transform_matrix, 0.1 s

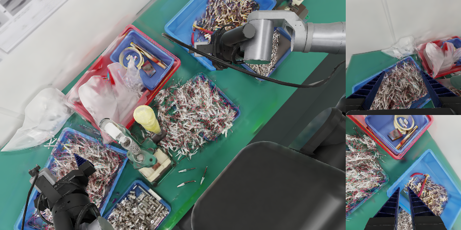R 370 -359 111, 44 10 -89, 70 -66 27, 25. L 431 220 216, 78 -12 -61, -17 -99 -2, 103. Camera 197 8 1007, 13 -14 -98, -74 -67 0
right matrix: 0.558 0.702 0.443 0.370 0.746 -0.658 0.103 -0.359 0.364 0.272 -0.891 0.111; gripper: 0.025
left matrix: 0.596 -0.168 0.785 0.431 -0.121 -0.985 -0.119 0.220 0.793 -0.024 -0.608 0.216; gripper: 0.103

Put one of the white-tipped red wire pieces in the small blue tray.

right matrix: 0.478 0.797 0.370 0.352 0.810 -0.563 0.165 -0.330 0.340 0.221 -0.914 0.110; gripper: 0.024
